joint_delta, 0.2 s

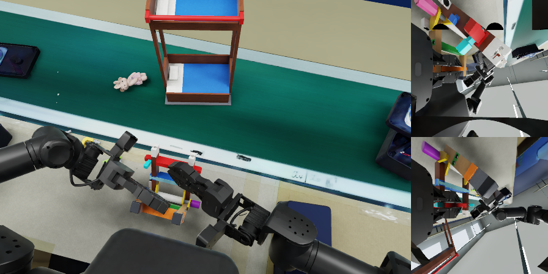R joints -32 -56 78 -130 24 8 1, 315 92 154, 38 90 -21, 47 1 88, 14. L joints -33 75 -61 -115 99 48 -51, 210 89 164, -32 -94 -9, -26 -1 97, 14. Camera 126 -43 881, 38 10 -92, 25 -97 0

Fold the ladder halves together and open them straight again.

R512493515480572523471486 L490452530568553597513486
